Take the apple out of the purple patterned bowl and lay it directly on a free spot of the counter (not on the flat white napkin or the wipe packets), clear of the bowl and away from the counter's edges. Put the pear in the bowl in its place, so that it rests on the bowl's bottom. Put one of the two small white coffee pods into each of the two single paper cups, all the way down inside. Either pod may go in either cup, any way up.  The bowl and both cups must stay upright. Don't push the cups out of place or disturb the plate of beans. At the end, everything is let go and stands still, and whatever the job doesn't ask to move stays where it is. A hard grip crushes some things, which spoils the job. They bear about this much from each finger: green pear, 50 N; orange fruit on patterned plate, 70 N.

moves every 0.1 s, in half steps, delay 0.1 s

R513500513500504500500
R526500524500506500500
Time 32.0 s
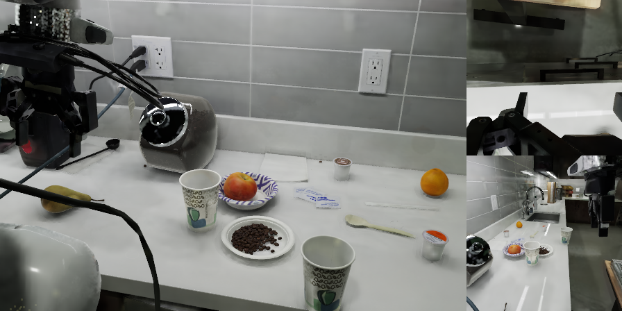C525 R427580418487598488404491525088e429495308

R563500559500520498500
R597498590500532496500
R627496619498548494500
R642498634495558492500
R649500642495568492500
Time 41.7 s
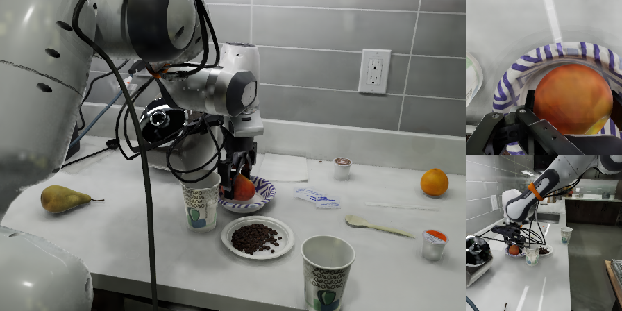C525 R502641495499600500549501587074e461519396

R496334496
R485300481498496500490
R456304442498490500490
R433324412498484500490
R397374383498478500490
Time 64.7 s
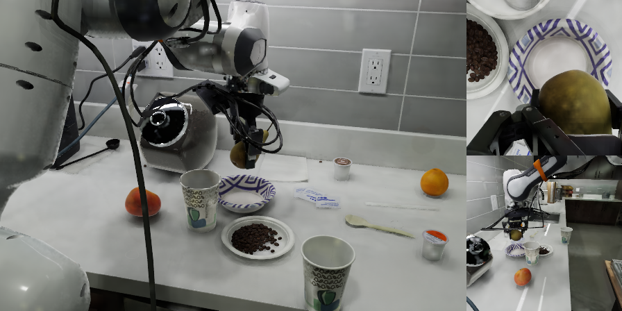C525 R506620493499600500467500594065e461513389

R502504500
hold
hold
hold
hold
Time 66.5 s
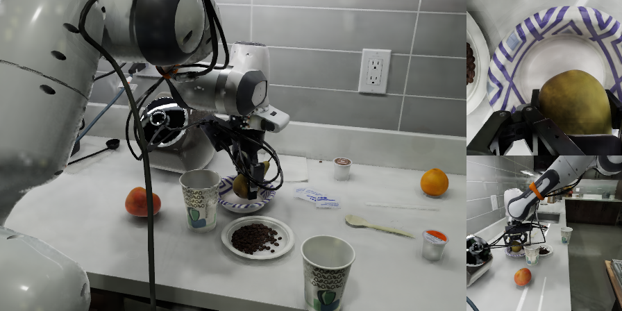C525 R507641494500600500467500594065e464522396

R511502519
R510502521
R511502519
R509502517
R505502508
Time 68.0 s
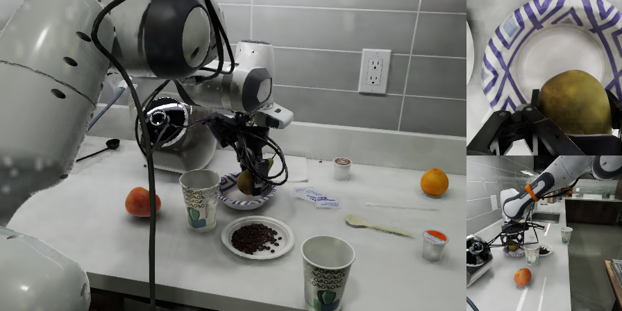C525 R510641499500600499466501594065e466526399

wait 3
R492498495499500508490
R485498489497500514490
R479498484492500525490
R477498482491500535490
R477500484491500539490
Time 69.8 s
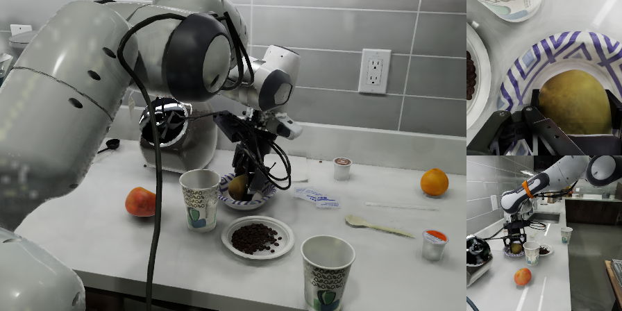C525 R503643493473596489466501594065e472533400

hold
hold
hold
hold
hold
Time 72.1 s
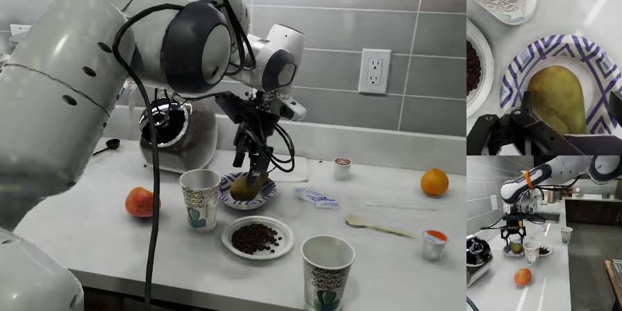C525 R506627497475597494465496594081e472529398

R640454551523470460492
R661482565532460448494
R668500576539454441500
R670512582541450437500
R670518580541448437500
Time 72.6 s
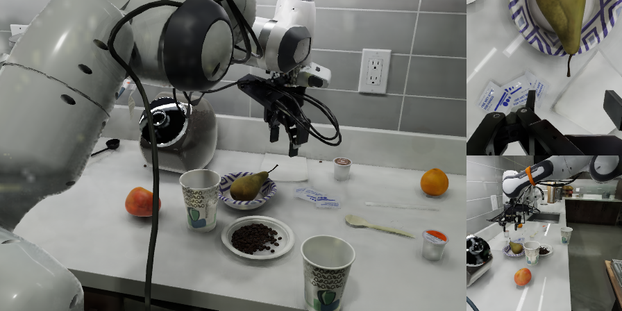C525 R532619508502599513446491583072e473529397

R663522571537452441500
R659520567535456445500
R640518557528466456500
R622514556521472466500
R588510547514480479500
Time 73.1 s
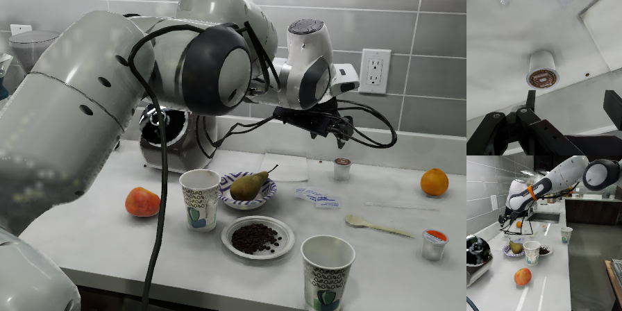C525 R563620521530586541422497563072e479539399

R565508543509486487500
R542508531507492493500
R526508522504496494500
R517510513
R511510509
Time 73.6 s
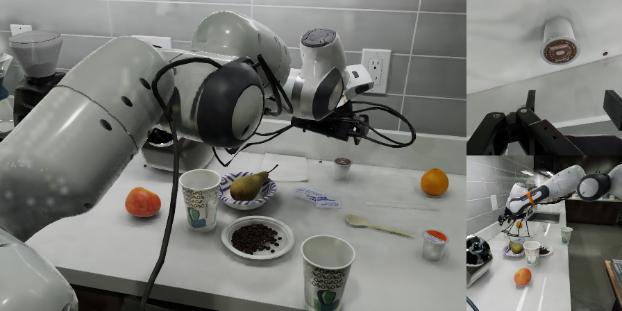C525 R569620526533582546419499559072e483548400

R509510507
R508510505
R508510503
R508508499
R506504498
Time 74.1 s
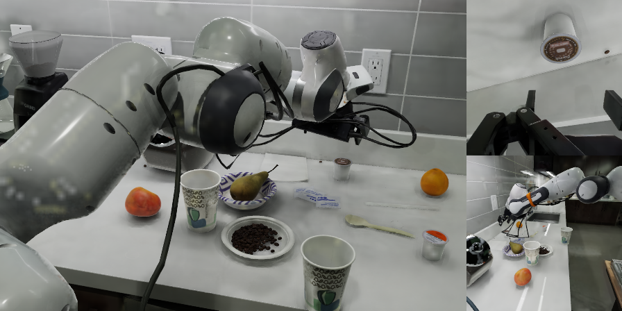C525 R570621527533582547419500558072e484550401

hold
hold
R494498500
R494500500
R496502498
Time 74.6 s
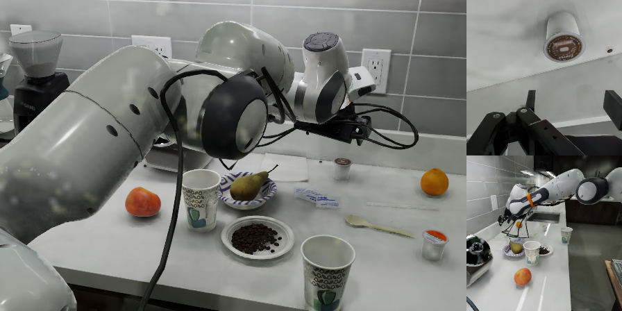C525 R571621527533581547419499558072e484551401

R496502496
R496502496
R496500496
R498500496
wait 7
R497510490496500502500
R493522481494500504500
R494548477491500507500
R494570477487500509500
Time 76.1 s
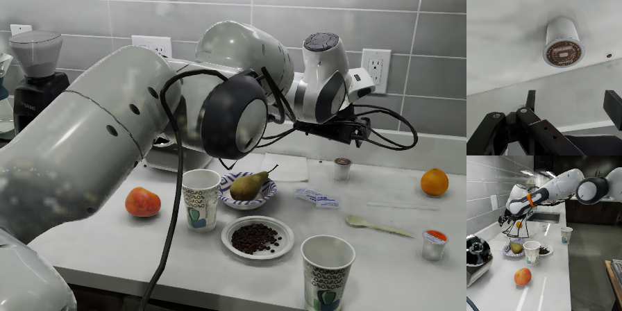C525 R570623526532583546419500558072e484551401

R497572484491500507500
R502566494
R508554501
R510542505
R513524509
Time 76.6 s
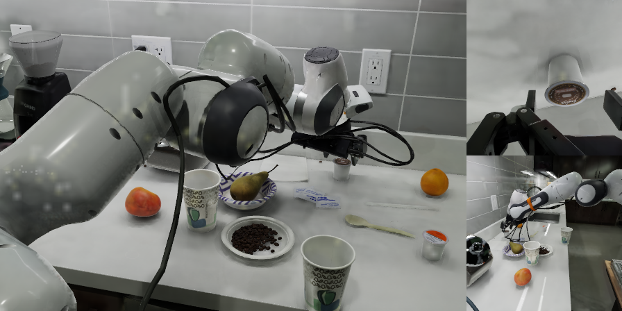C525 R568635522528587539419500558072e485554401

R515512513506500496500
R515504513506500496500
R515502515506500496500
R515504515506502496500
R515504513506502496500
R513506513506502496500
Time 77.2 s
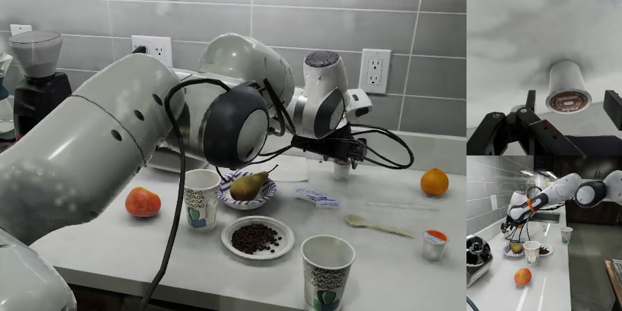C525 R569635522529587540419500558072e485555401

R509506511
R503504508
R502500506
R498496504
R498496502
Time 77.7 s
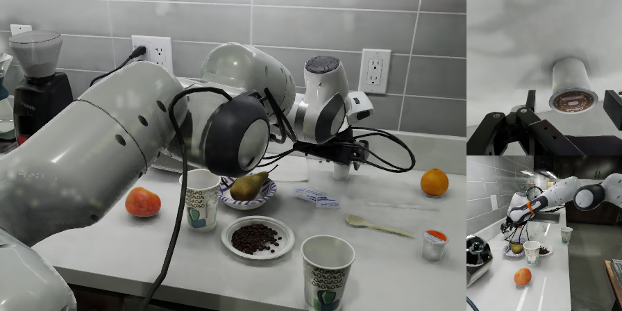C525 R570637523530586541419500558072e485558402

R496496500
R496500498
R496500496
R498500496
R498500496
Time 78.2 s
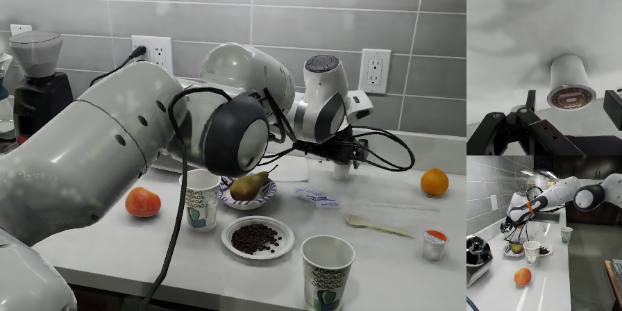C525 R570636524530586542419500558072e485558402

R498500496
R498500496
R496500496
R496500496
R496500496
R496500496
R496500498
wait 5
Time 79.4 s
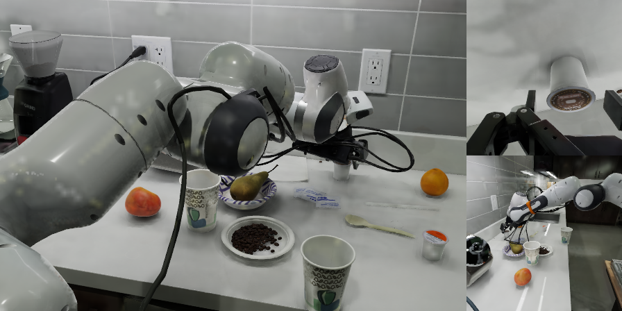C525 R570636524530586542419500559072e485558402

hold
hold
hold
hold
R502500500500500500460
R502500500500500500460
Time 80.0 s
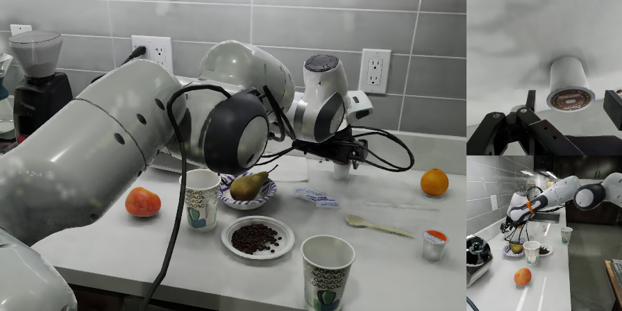C525 R570636523530586541419500559071e485557402

R502500500500500500460
R502500500500500500460
R502500500500498500460
R502500500500498500460
R502500500500498500460
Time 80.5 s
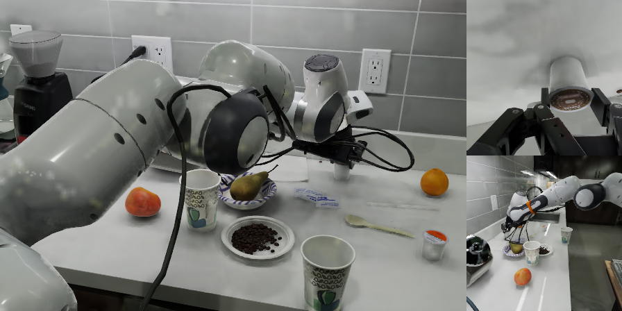C525 R570636523530586541419500559048e485557402

R502500500500498500460
hold
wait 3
R500484500
R498468502
R491422493498496502490
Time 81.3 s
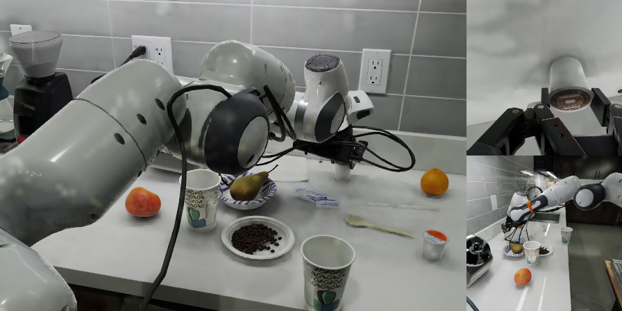C525 R570635523530586542419500559048e485555401

R479382484496494504490
R449358456492492505490
R421352429487490509490
R386376399483488511490
R360400374481486513490
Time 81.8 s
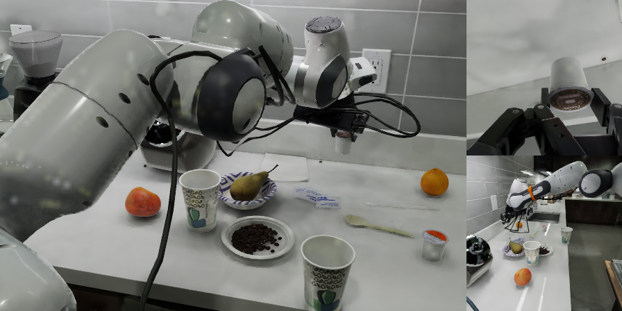C525 R566611520529587541417501555048e481538396

R339434359481484513490
R324464345479482512490
R312494338477482512490
R308510340477482512490
R311508350479484510490
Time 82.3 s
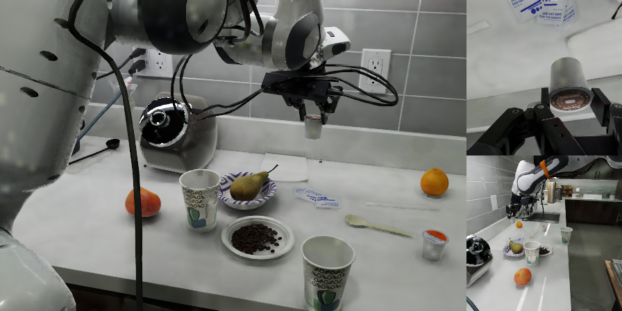C525 R539600501520592534411502546048e468510381

R316498363483484509490
R317492375485486507490
R319490385485486507490
R324490398488488505490
R331490406490490503490
